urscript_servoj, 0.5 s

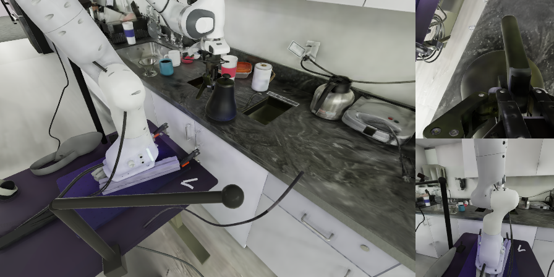R joints -6 -23 2 -155 0 131 57, 373 -27 124, -3 -1 -100, 89 46 -3, 19. Camera -181 -624 549, 50 56 -67, 74 -67 0
servoj([-0.1036, -0.3952, 0.0362, -2.7053, -0.0045, 2.2906, 0.9991])
rq_move(200)

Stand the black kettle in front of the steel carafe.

servoj([-0.1028, -0.4741, 0.0371, -2.6867, -0.0024, 2.2287, 0.9995])
rq_move(255)
